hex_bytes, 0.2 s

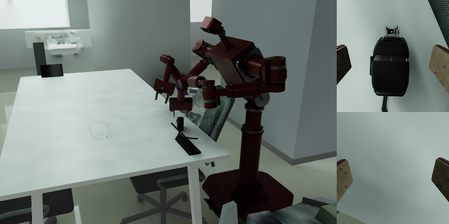R -51 716 2209, -24 97 -9, -86 -17 48, 74. L 77 737 1968, 1 87 50, 100 -1 0, 74. Camera 839, 0 34 94, 100 0 0

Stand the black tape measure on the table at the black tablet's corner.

8008008008008008000007B37FD880800800800006
